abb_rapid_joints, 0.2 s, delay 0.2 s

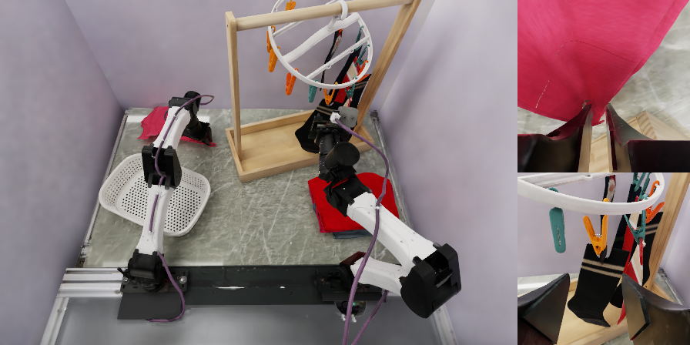R joints 30 64 48 30 36 -8, 369 -209 368, 98 -11 18, -12 -99 2, 55. L joints -8 160 154 -73 2 -76, 548 190 19, 20 -7 -98, 91 -36 22, 14. Camera -176 5 957, 52 -2 -85, 0 -100 2
T_ROB_R: MoveAbsJ [29.7,64.5,48.0,29.6,36.0,-8.5], vmax, fine, tool0;
T_ROB_R: g_MoveTo 54.5;
T_ROB_L: MoveAbsJ [-7.5,159.8,154.2,-72.7,2.4,-75.9], vmax, fine, tool0;
T_ROB_L: g_MoveTo 14.5;

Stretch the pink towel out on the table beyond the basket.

T_ROB_R: g_MoveTo 53.9;
T_ROB_L: MoveAbsJ [-7.7,159.7,153.1,-70.8,3.6,-76.3], vmax, fine, tool0;
T_ROB_L: g_MoveTo 13.8;
